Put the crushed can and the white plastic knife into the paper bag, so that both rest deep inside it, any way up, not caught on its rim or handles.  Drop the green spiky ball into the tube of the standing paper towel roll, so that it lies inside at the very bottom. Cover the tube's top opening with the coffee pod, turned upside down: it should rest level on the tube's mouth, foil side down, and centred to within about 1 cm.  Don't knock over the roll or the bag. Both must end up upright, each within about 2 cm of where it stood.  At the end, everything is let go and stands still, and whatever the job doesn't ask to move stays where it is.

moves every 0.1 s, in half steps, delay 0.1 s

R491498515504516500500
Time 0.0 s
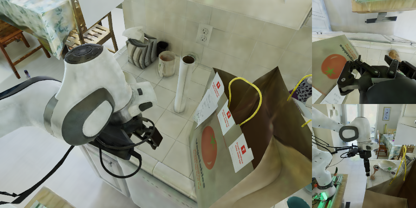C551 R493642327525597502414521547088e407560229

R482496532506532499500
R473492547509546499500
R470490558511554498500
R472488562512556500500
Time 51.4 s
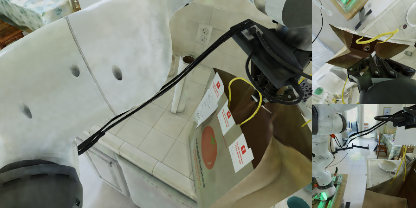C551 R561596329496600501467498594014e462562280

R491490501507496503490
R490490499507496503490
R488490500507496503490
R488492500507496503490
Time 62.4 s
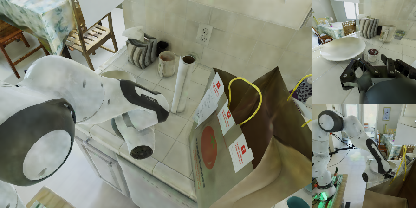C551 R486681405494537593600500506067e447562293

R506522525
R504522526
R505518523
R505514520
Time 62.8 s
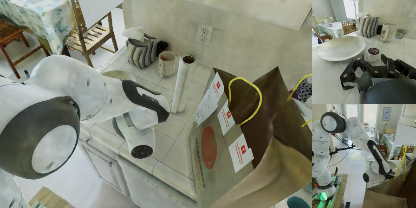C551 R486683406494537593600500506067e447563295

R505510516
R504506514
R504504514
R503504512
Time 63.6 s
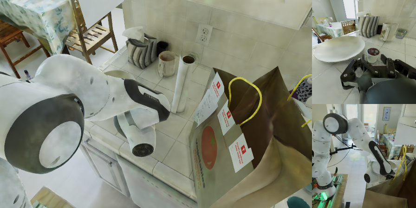C551 R487685408494537593600500506055e448564297

R500500500500500500460
R501498497500500500460
R502498496500500500465
R502498496500500500468
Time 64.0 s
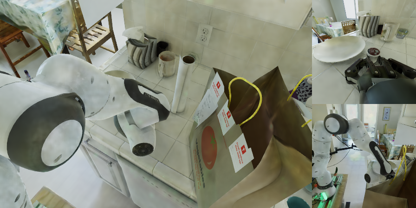C551 R487685409494537593600500506032e448565298

R502498496500500500468
R501498497500500500468
hold
hold
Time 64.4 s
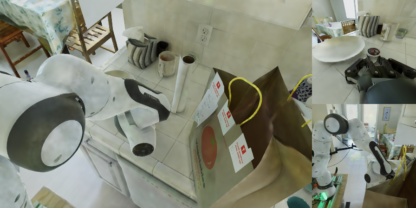C551 R487685409494537593600500506032e448565297

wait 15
R504480500484494493490
R510460501471488487490
R515446512460486480490
R520436528455486476490
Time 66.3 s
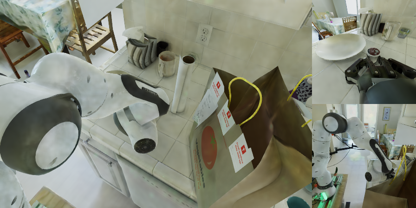C551 R487683407492545589599497511032e447563296

R520446540454488472490
R519462547455490469490
R527484551457492468490
R534498552457492465490
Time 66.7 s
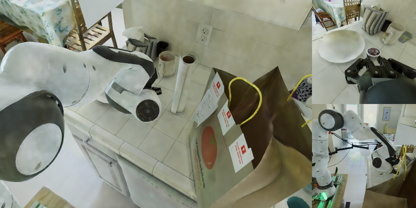C551 R489674410492565575597487522032e442561292

R548512548459494464490
R559522546461494463490
R569528540461496463490
R575526534462496462490
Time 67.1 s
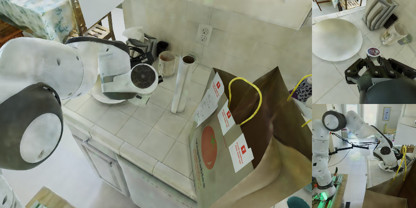C551 R493673414501581559591475532032e440562295

R573516528461498460490
R568506522461498460490
R553490514459498464490
R545476508457498465490
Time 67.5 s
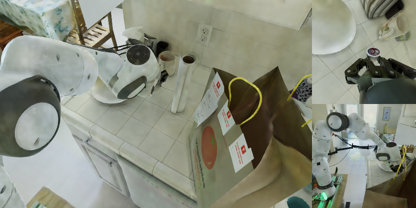C551 R503674414517589542585465540032e437564301

R536458501456500464490
R529446498456500464490
R520436495455502462490
R514428492455502462490
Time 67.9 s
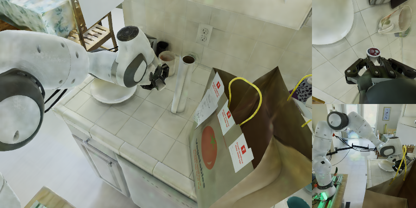C551 R507669411531592523578462549032e431565302

R510424489456502459490
R507420489456502459490
R503418486455502457490
R503418486455502457490
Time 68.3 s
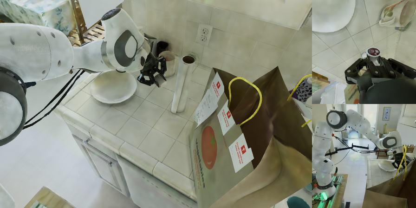C551 R508657405548588500571461559032e424565302

R502416487456502455490
R500416488456502455490
R498412489456502455490
R497410492456502455490
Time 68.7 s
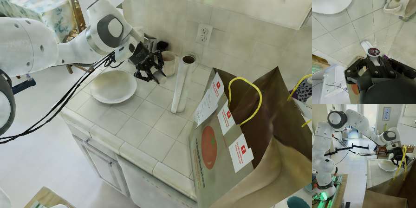C551 R508648399561577483565462566032e419567304

R498404497456504455490
R497402499456502455490
R499396506452502457490
R496392509450502458490
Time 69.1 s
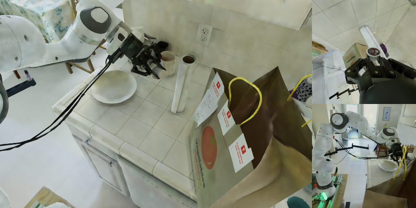C551 R508635394574559467561464571032e414571308

R499388514448502462490
R500386519446502463490
R506390522446502463490
R513396525445504464490
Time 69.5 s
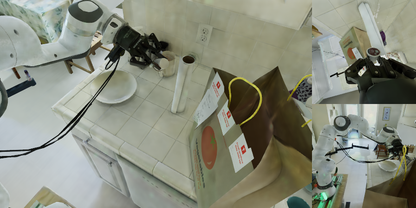C551 R509620392581536454557470577032e409577313

R524410527446506465490
R531420528444508466490
R544438529444508466490
R549452531444508466490
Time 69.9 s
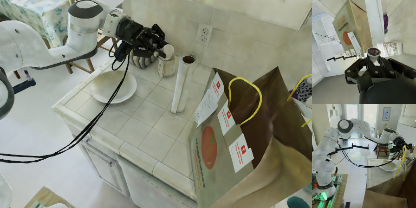C551 R514606390583511445556480580032e408585320

R554476530445510468490
R552494531449510470490
R539504532458508477490
R527514533463506483490
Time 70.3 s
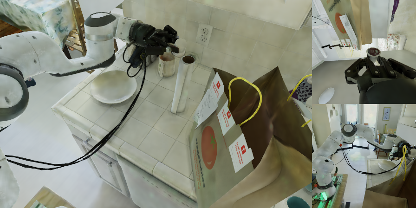C551 R524602389579486441558489581032e411594326

R517520534470504486490
R510520536474502488490
R509520534476500491490
R508520532480500494490
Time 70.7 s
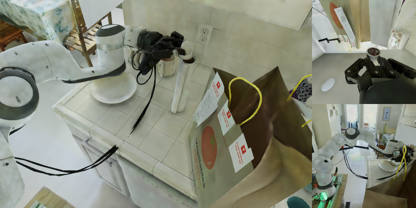C551 R528604389576473441560494580032e413601330

R508520532481500495490
R510522531481500495490
R510522531481500495490
R508522532483500496490
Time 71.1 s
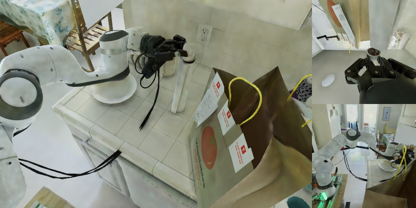C551 R530605389574467442561496579032e413604332

R506520532486500499490
R501516532488498500490
R498512534491498501490
R498510534491498501490
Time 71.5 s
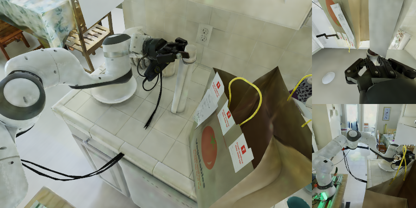C551 R531606389573464442561497579032e414606333

R498510534491498501490
R499512529492498503490
R499512522
R501510513
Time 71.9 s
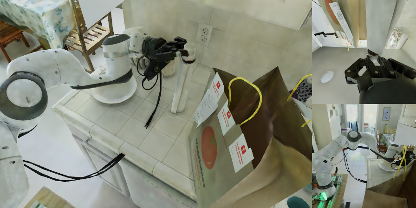C551 R530607392574463444561500579032e415608334

R500504504
hold
R500498496
R497498495
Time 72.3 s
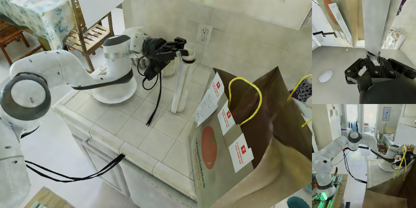C551 R531608394574462444560501580032e416609334

R497500495
R497500495
R498500497
R498500497
hold
R500506496
R500512496
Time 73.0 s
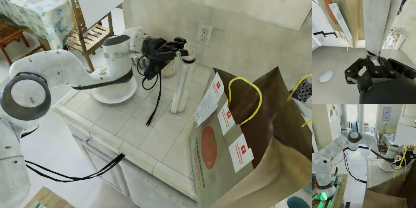C551 R531608394574463444561501580032e416609334

R500514496
R500516496
R501518494
R503518493
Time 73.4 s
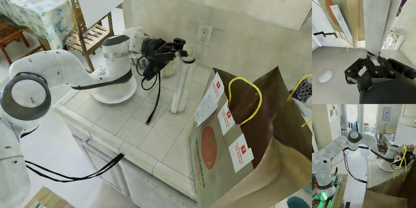C551 R530609394574463444560501580032e416609334

R505518492
R505516492
R505512492
R505510492
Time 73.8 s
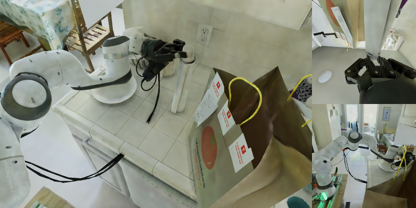C551 R530610394575464444560502580032e416609334

R505510492
R505510492
R504508495
R502508496
R502508499
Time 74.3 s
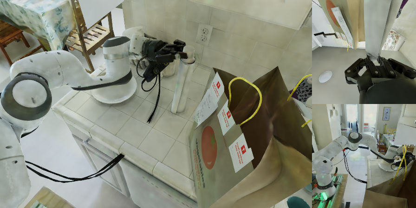C551 R530611393574463444561502579032e416609334

R500500500
hold
hold
hold
R500500500500500500540
